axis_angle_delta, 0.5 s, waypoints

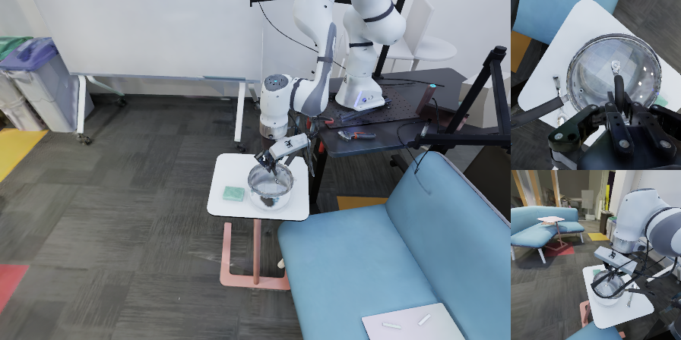R 469 342 160, 0 -1 -100, 93 36 -1, 13. Camera 662 1035 873, -13 -69 -71, -98 19 0

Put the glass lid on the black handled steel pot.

position: 0.2 0.2 -1.1; rotation: 0.87 -0.47 -0.15 0.4; gripper: 0.0
